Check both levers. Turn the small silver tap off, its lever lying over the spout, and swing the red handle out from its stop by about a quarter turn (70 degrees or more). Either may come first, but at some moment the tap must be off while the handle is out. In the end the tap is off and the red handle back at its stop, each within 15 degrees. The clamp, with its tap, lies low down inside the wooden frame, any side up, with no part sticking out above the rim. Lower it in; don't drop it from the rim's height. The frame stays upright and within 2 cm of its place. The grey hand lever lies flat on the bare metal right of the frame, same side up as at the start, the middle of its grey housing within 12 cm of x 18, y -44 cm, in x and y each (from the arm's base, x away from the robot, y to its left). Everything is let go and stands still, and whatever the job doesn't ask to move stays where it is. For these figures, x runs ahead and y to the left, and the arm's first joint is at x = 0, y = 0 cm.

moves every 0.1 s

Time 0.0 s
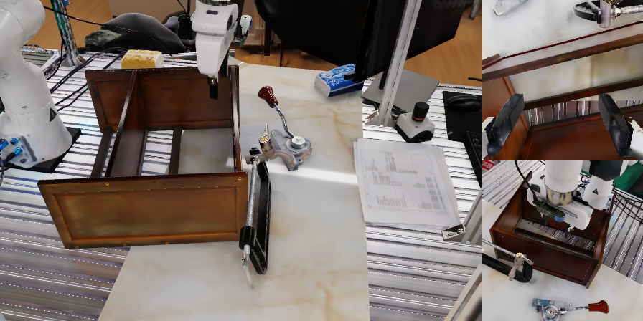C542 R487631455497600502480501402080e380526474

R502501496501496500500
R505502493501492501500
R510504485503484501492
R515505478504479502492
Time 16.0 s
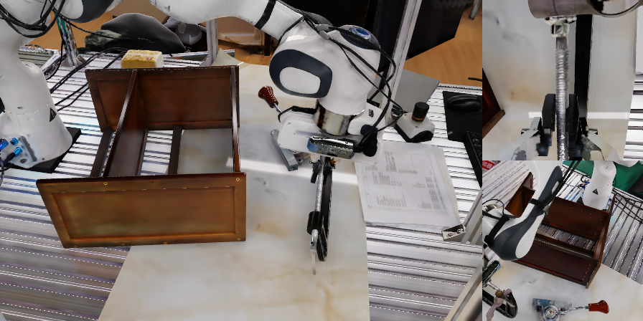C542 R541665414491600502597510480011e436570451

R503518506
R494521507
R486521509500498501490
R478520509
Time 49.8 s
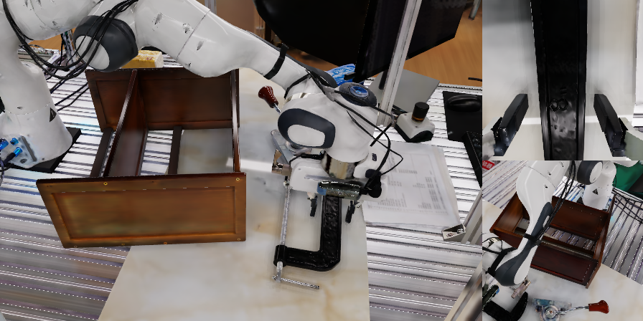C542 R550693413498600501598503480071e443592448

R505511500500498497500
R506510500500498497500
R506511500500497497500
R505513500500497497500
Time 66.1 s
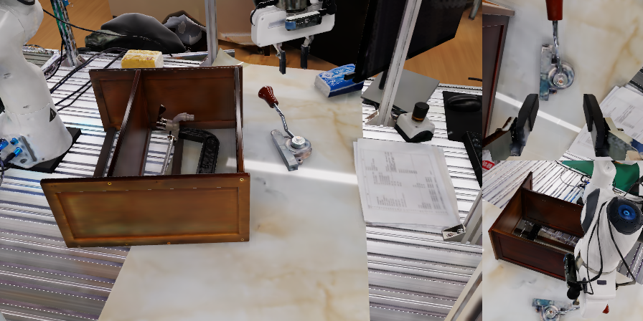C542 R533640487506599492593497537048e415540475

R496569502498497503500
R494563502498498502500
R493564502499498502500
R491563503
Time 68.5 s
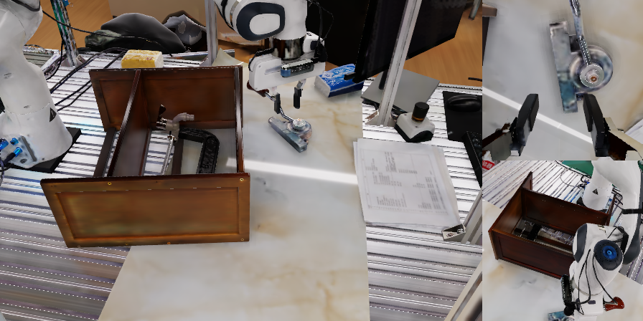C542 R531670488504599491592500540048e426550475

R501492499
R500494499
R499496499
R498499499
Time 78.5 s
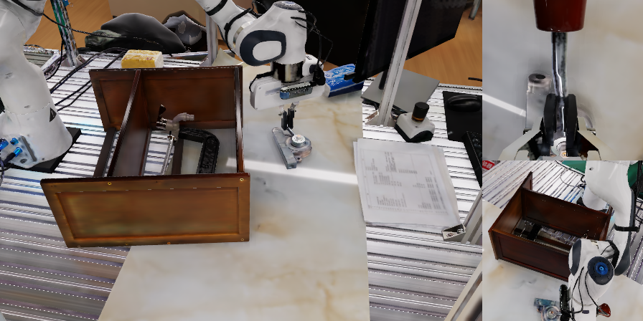C542 R532687488504600491594499535008e434558475

R497499498
R497499498
R497499499
R497499499
R497499500
R497501500
R497503500
R497503500
R497503500
R498503500
R498502500
R499502500
R499502500
R499502500
R499502500
R499502500
R499504500
R499504500
R499503499
R499503499
R504510500499508500492
R508511501499517500492
R513513501499524500492
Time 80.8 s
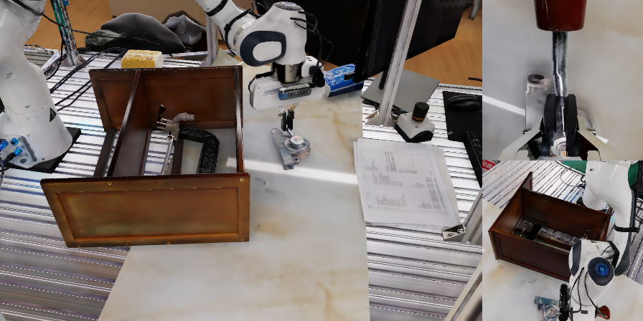C542 R532687488504599490597499526008e434559476

R517513502500527501492
R520514502501528501492
R521515500501528501492
R522516499501528501492
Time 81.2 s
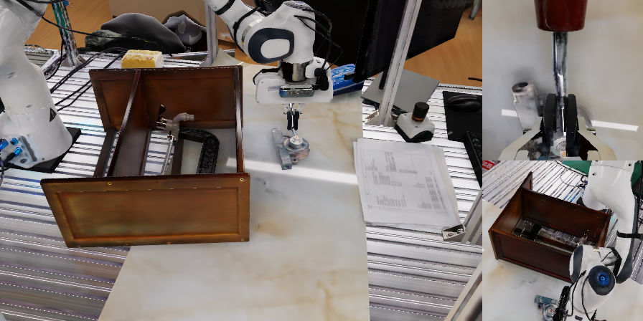C542 R536687489501599489600499498008e436562479

R522518497501528501492
R522519496501528501492
R522520494501528501492
R522520493501528501492
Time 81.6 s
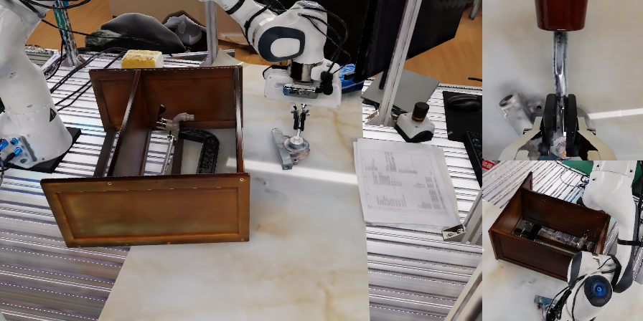C542 R540687488498599490595499470008e439567480

R521521491501528501492
R521521490501528501492
R520522489501528501492
R519523487500529501492
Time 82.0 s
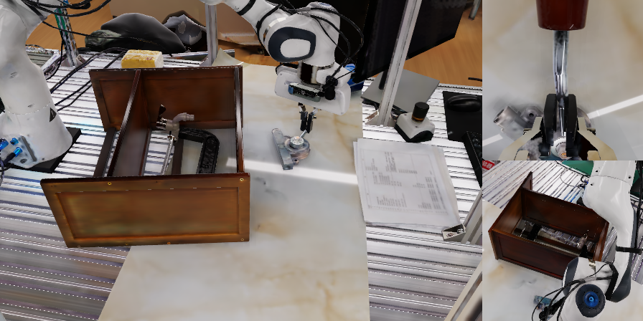C542 R544687486495599491583499444008e441572481

R518523486500528501492
R517523485500528500492
R516523484501528500492
R515523483501528500492
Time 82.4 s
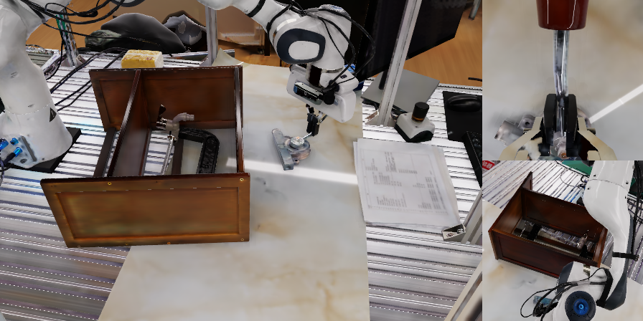C542 R548687483493599493563499422008e443577481

R514523482501528500492
R513524482500527501492
R511524483500524501492
R510524484500520500492
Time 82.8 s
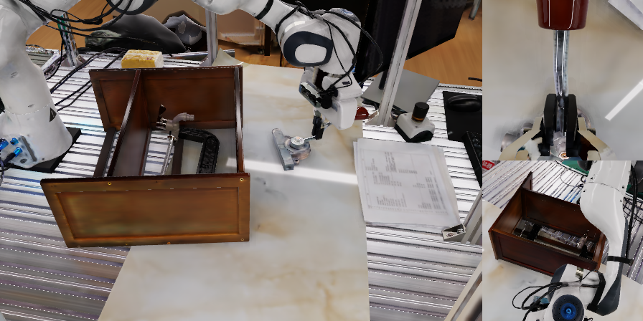C542 R550687480491599495542499409008e445580481

R508524485500518500492
R507524485501517500492
R507524485501517500492
R506524486501514500492
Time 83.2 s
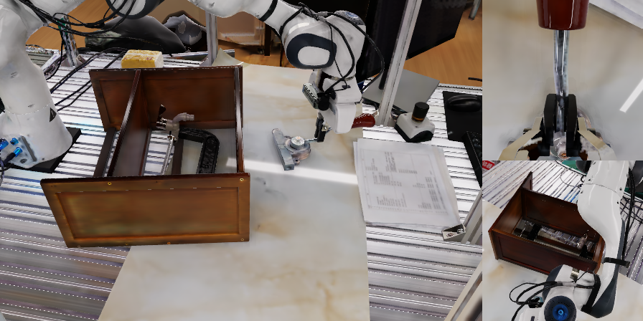C542 R551687478490599496524499403008e446583480

R505524489501509500492
R505524491501505499492
R504524492
R504525492
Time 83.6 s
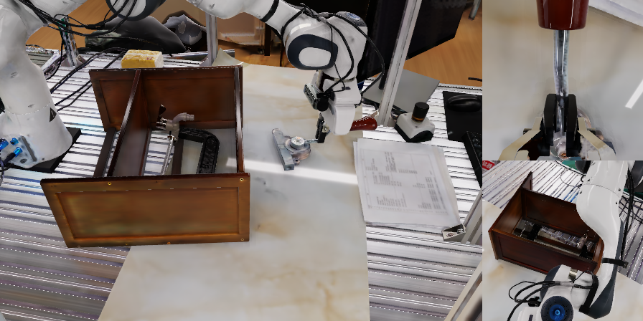C542 R551687477490599497519499402008e446584480

R500500500500500500492
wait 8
R500502500
hold
hold
hold
R498508504500492500492
R497510508500484500492
R495511512500476500492
R493512514500472500492
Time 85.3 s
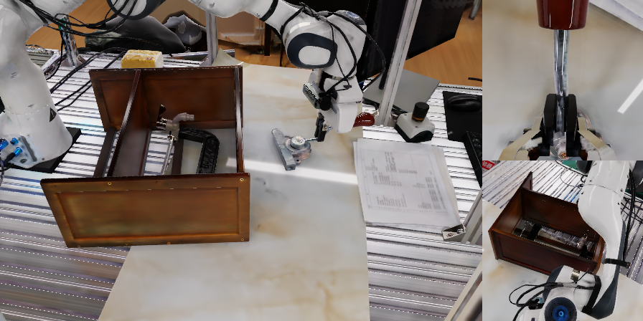C542 R551687479489599496532500405008e446583481

R491512514499470499492
R490512514500470499492
R489512514500469499492
R487513513500469499492
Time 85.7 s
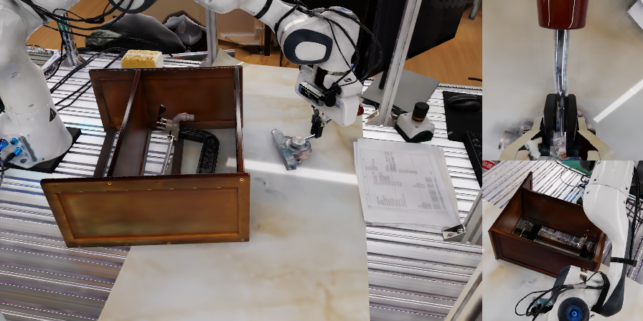C542 R549687482490599493557500418008e445580482

R486513513500469499492
R485514512501469498492
R483514512501469499492
R482513511501468499492
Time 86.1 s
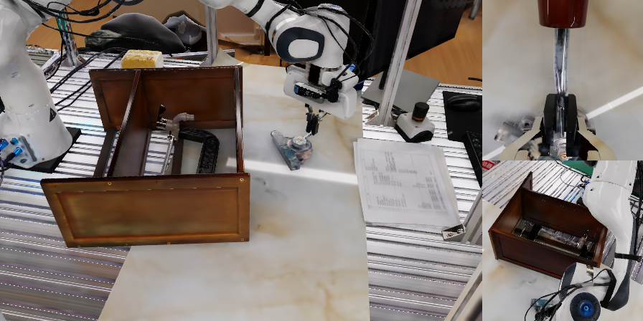C542 R547688485493599491575499434009e443576483

R480513511501468500492
R479512510501469500492
R478512509501469500492
R478512508502469500492
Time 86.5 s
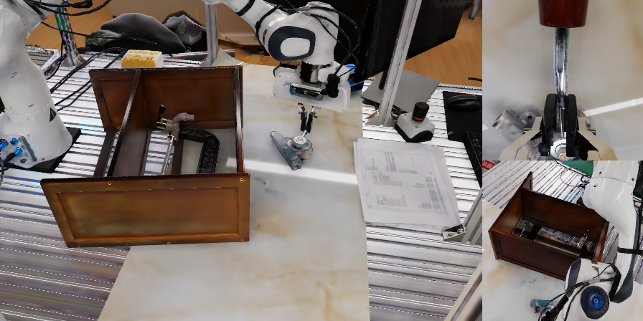C542 R544688487496599488592499462008e441571483

R477512507502469500492
R476513506501468500492
R475512504501468499492
R474513503501468500492
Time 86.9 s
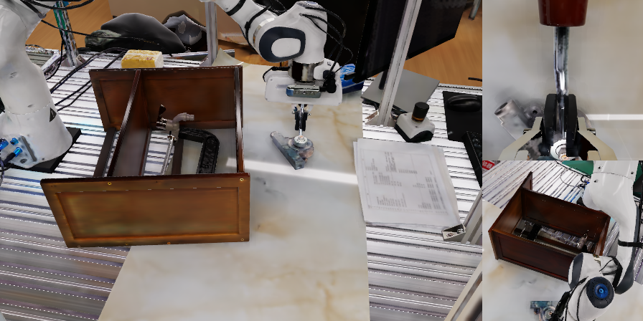C542 R540688489499599488599499486008e439567481

R473513501501469500492
R473513500501469500492
R474513499501470500492
R475513499501473500492
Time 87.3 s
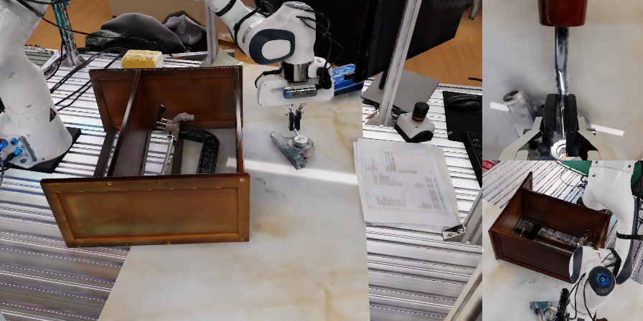C542 R536688488503599489599499517008e436562478

R477512499501476501492
R478512498501478501492
R478512498500478501492
R478513498500478500492
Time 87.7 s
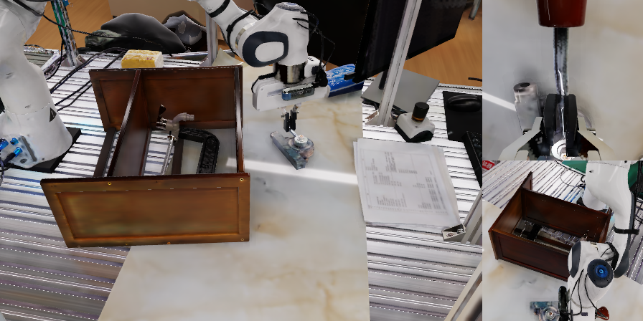C542 R533687488505599490594499535008e434559476

R481513499500483500492
R483513500501488500492
R485513501501492501492
R486513502501494501492
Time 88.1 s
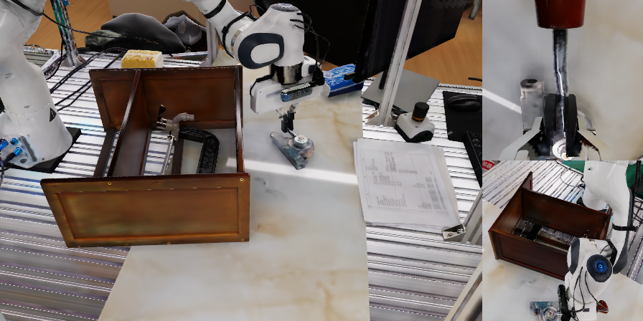C542 R532687487506599490590498543008e433558475

R487512502500495501492
R500500500500500500492
hold
hold
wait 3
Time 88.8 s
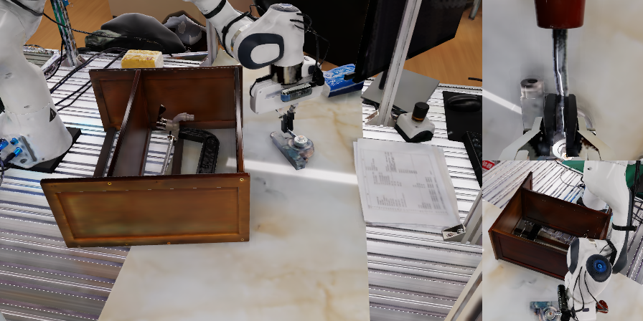C542 R532687487506599491590498543008e433558474

hold
hold
hold
hold
